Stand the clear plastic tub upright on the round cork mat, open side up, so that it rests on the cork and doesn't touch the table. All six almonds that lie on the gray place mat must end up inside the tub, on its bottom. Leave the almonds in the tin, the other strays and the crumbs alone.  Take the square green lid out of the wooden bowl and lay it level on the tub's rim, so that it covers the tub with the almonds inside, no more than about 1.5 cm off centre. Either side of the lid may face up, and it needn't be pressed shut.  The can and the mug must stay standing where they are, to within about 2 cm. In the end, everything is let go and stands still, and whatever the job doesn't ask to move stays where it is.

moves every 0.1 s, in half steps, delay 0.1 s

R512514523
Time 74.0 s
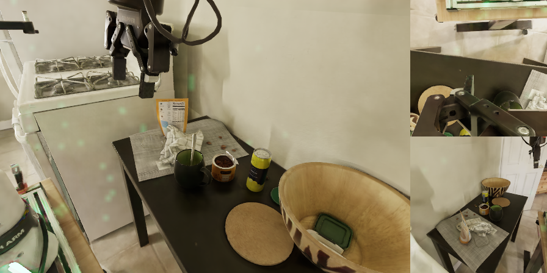C532 R470533334484598490432496573089e377466284

R525528546501502497500
R523528547
R527538560501504497500
R528542570
R533546582503506497500
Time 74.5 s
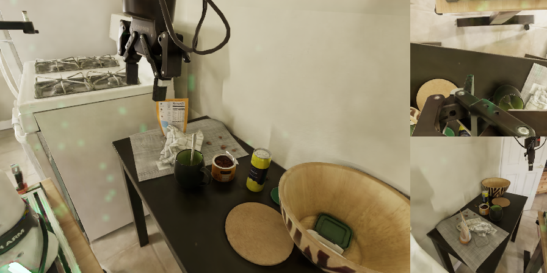C532 R474537340486599491432497573089e380463287

R523536562504504499500
R524538564504506499500
R528538569503506497500
R533542577505506496500
R525532563503506497500
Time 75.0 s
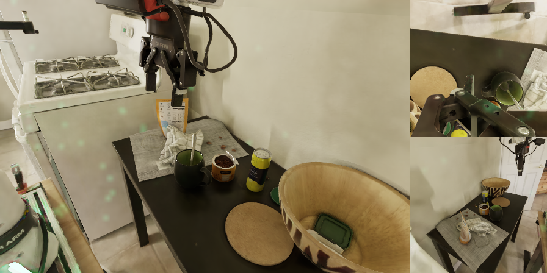C532 R481545353489599493433498574089e389459293

R527534567504506499500
R531536572503506497500
R535542581503506497500
R526534565502506499500
R528536569502506499500
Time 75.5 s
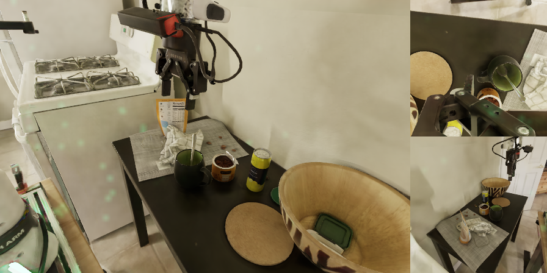C532 R487552364492600495434499575089e397457299

R533538571504506499500
R537542580505508496500
R526536565504506499500
R527538567504506499500
R531540572504506499500
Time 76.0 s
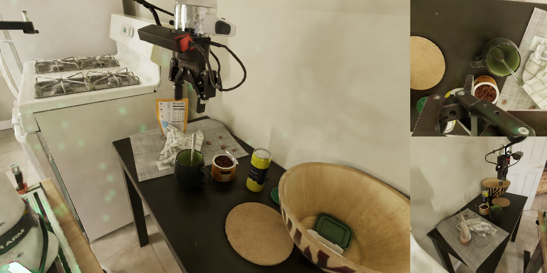C532 R493559375494600497435499576089e406456307

R535544581503506497500
R526536565502506499500
R528538569502506499500
R532540573504506499500
R537544580505508496500
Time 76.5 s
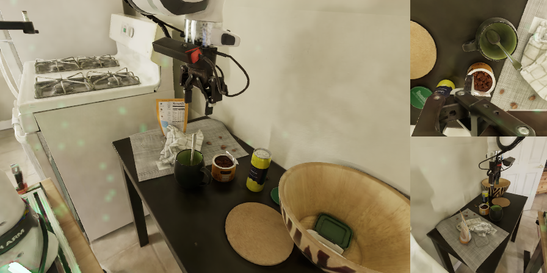C532 R498564386497600498437500577089e413456315

R526538565504506499500
R527542567504506499500
R531542572504506499500
R535546581504508499500
R526538565502506499500
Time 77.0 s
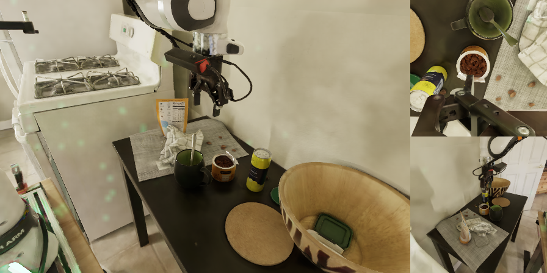C532 R505572399501600500438500579089e422459324

R528542569502506499500
R531544572504506499500
R537546580505506496500
R528540564504506499500
R529542566501506497500
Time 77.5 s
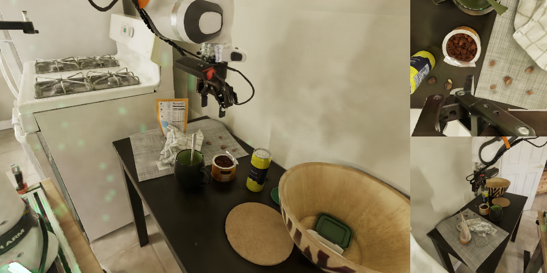C532 R511579411503600503440500580089e430463333

R533542571501506497500
R539546579503506497500
R532538563
R533546564501504497500
R535550566500506496500
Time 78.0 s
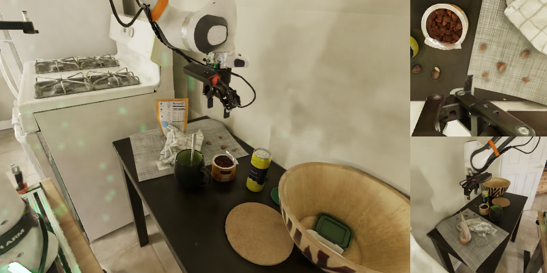C532 R516584421505600504442499581089e437468341

R537552569502506495500
R530546559500504496500
R524550544
R518550529
R515550522
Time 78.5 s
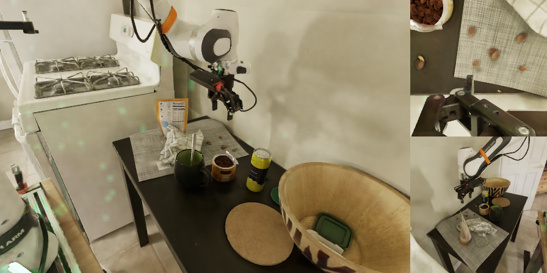C532 R521591432507600506443499582089e442475349

R512546514
R509540511
R506534510
R506528509
R503526507
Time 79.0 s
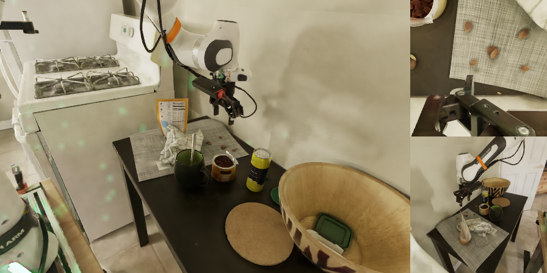C532 R523598434507600506443499582089e446480352

R503526507499502496500
R502528506
R501522504
R500518500
R501512497
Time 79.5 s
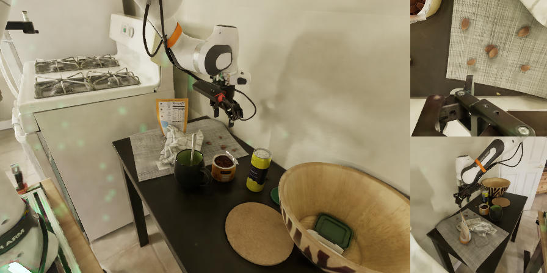C532 R524601436507599507444498583089e447481354

R501510497
R501508497
R499510496
R499510496
R499508498
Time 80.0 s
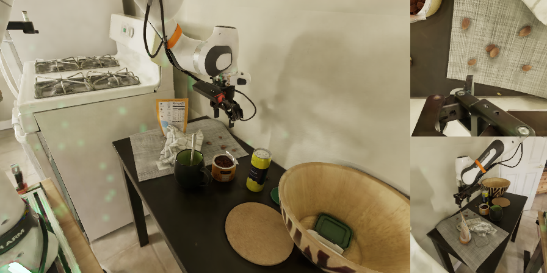C532 R524602436508600506444500583089e447482354

hold
hold
hold
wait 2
R509504494499516503500
R518510491499530503500
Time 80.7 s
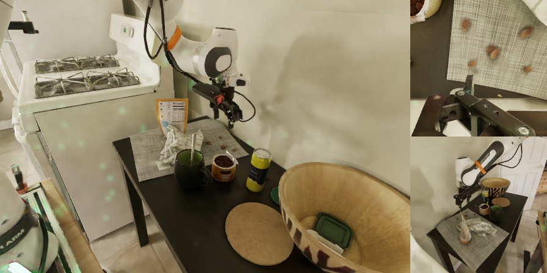C532 R524602436508599506445500584089e447483355

R524516486498542505494
R524522486499548507494
R523522488499552509483
R520522490500554511488
R518520491499554513477
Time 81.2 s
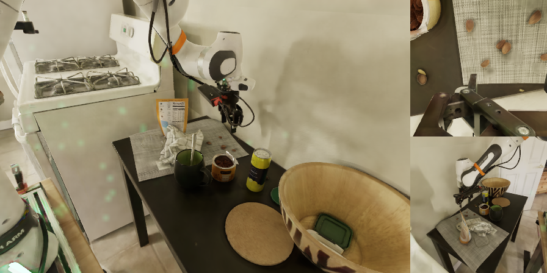C532 R529605433510599503469500595076e448485356

R516518491499554513487
R516518491501554513475
R519518493501554513484
R516520491501554513486
R514522492501556513492
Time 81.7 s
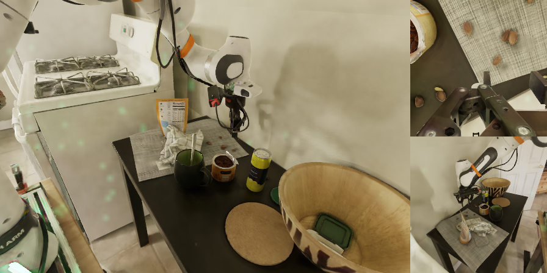C532 R535609430507600501506499600045e451489359

R509528496501556513500
R504532499499554513500
R499536503500542511500
R493534505500530511500
R491532506500520511500
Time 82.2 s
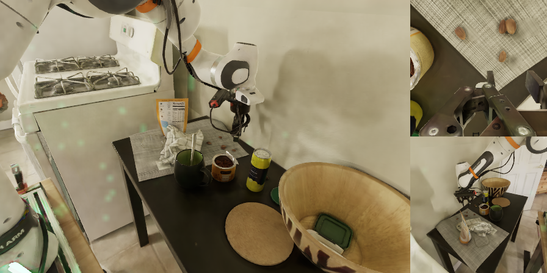C532 R538613428504600500534499594043e452494361

R489526504501514508500
R491522504501512508500
R488520503501510508500
R491520504501510508500
R491518504501508508500
